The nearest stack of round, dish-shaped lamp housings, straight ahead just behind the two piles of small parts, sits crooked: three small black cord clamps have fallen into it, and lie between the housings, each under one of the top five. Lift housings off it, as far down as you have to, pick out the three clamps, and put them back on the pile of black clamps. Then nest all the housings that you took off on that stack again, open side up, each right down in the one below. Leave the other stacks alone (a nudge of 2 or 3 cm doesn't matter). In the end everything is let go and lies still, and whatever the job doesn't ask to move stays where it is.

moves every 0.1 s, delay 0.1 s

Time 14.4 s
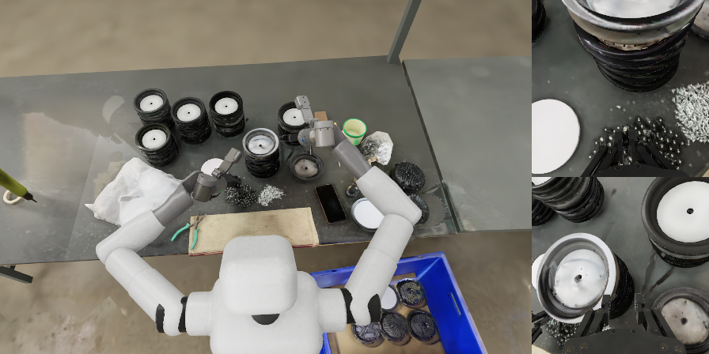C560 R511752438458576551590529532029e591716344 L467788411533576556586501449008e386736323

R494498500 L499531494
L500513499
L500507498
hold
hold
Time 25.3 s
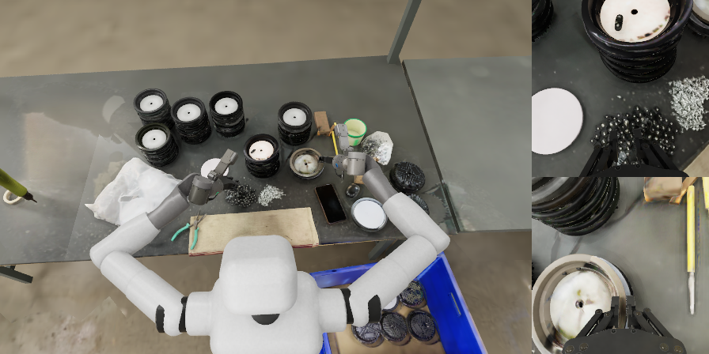C560 R552784436470575558595527515009e610724327 L465778407532577556586501450019e384733321

hold
hold
L503490507499502500500
L506480513498503500500
L515471529498507498500
L521470540497511497500
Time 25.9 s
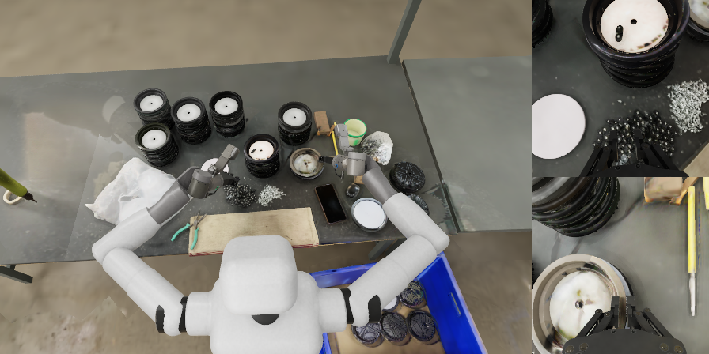C560 R552785436470575559595527515009e609724327 L466774411534578552584499446019e387731325

L522474548496511497500e533472539
L523478549496510498500e539463539
L516488541497507500500
L512496531498504500500
L505501517
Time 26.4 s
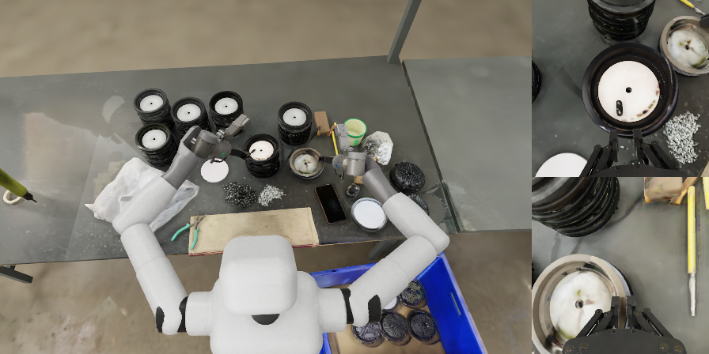C560 R552785436470575559595527515009e609724327 L478764432546580540573492432019e403719340

L502501506
hold
hold
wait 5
L507506505
L514511511
